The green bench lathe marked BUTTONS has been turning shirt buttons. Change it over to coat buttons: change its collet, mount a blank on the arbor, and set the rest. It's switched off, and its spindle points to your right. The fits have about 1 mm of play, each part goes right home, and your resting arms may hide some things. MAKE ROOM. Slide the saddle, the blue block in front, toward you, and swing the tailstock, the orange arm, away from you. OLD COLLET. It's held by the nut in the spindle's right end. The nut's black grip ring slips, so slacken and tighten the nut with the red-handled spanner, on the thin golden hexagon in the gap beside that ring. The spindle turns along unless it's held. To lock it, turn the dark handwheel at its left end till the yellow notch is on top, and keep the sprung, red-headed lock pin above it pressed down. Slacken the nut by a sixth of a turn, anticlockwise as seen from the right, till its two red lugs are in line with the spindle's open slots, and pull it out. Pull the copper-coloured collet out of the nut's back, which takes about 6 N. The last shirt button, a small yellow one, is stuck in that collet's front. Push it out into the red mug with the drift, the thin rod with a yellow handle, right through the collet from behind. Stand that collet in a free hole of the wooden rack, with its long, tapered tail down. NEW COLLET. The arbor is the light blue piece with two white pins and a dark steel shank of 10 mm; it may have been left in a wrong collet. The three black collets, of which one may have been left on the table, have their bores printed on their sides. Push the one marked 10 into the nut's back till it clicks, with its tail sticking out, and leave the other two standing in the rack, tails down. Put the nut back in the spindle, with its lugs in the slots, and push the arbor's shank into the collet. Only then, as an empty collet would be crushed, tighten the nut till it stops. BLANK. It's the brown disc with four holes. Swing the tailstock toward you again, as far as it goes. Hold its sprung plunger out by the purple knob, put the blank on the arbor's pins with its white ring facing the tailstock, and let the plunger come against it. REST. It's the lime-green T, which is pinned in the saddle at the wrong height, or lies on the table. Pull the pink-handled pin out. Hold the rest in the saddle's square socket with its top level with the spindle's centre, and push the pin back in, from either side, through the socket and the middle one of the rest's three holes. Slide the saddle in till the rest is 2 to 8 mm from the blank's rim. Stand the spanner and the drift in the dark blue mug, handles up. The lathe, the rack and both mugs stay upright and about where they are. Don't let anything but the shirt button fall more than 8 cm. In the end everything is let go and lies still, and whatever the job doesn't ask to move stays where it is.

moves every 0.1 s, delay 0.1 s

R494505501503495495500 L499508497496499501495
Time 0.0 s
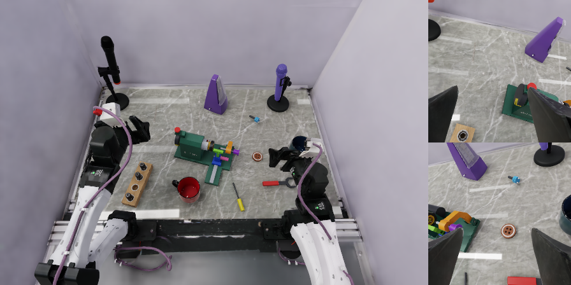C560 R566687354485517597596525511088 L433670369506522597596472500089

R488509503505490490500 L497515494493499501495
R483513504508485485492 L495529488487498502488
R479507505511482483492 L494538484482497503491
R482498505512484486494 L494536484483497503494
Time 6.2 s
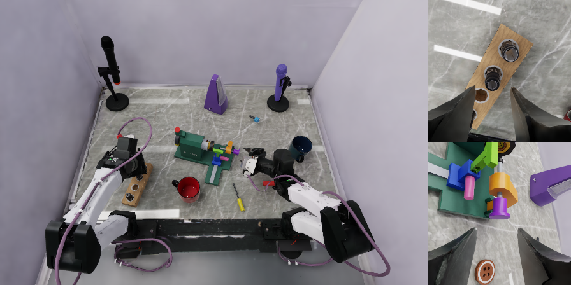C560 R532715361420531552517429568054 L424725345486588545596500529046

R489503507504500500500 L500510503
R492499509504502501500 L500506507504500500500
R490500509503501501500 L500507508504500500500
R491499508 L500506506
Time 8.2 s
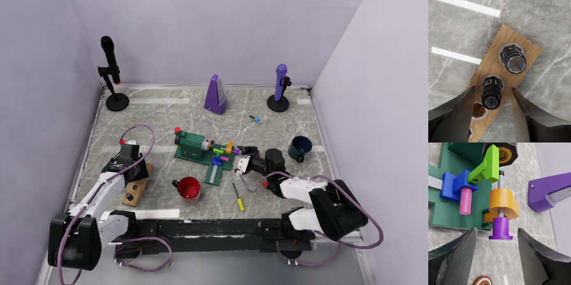C560 R526717365420529553517426565054 L424733345486587547596499530046

R500501500500500500460 L500500500500500500460
R500501500500500500460 L500500500500500500460
R500501500500500500460 L500500500499500500466
R500504497498499500475 L500500500499500500479
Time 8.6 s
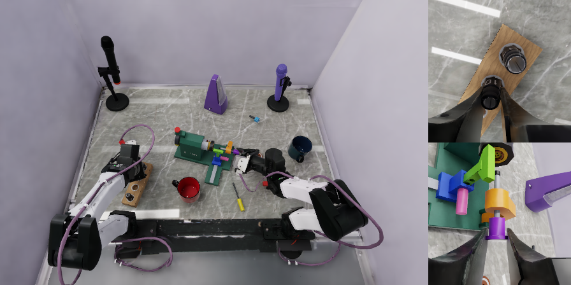C560 R526716365421528554517425564026 L424733345486587547596499530022

R500504497498499500475 L500500500500500500478
R500504497498499500475 L500500500500500500478
R499503497
R499503497
R501500502492499501490 L500494500499500500490
R502497507486498503490 L500488499
R503495511480498504490 L500478499
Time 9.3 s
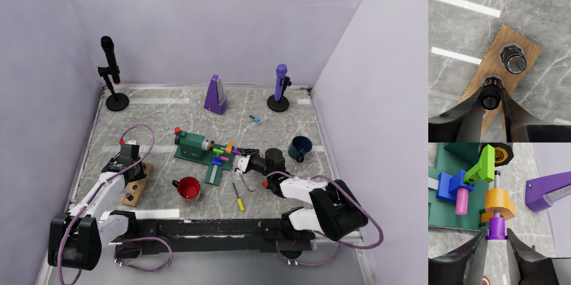C560 R527716366420529553518427566026 L424733345486587547596499530022

R502495512477498505490 L500469500
R503496513476499505490 L500458500
R503496513476498505490 L500453499
R503497513477498505490 L508451500499502500490
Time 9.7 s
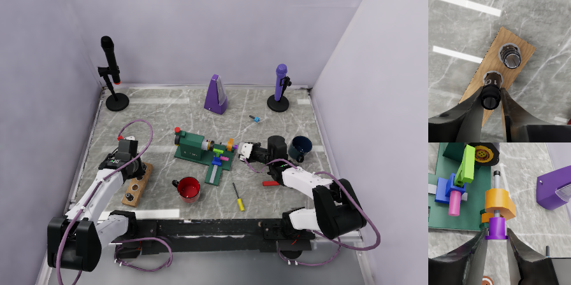C560 R528713370419535547521443579026 L424726346486587547596500530022

R503498512478498505490 L516454500498504500490
R502500508484499503490 L516466498497504500490
R502501507486499503490 L527481498497507500490
R503501507486499503490 L534492498497509500490
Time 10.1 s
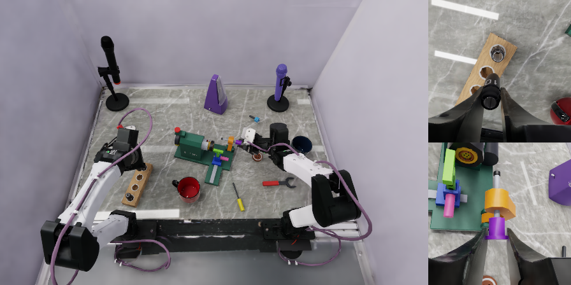C560 R529712375417539539524461589026 L428713348488587548597500525022

R503501508485499503490 L544494502498513500490
R502501506488499503490 L534492504500509499490
R502502505488499503490 L533491507502508499490
R502502506488499503490 L536491508503509498490
